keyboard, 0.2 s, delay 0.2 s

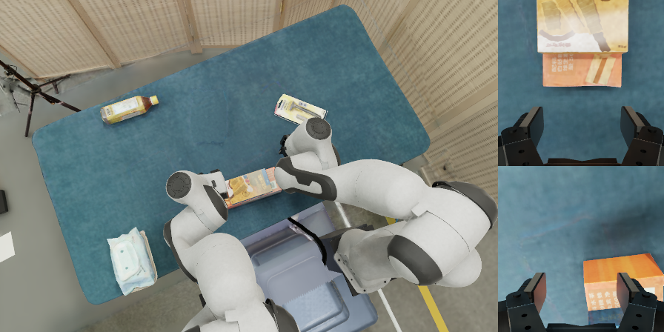R 138 1234 305, -17 98 -3, 18 0 -98, 56. L -113 1219 179, 16 99 6, 32 1 -95, 61. Camera 1342, 1 97 23, 100 -1 0

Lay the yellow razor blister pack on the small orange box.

R> d17 f10 w49 e7 l2 x20 L> a21 r6 s10 k1 j2
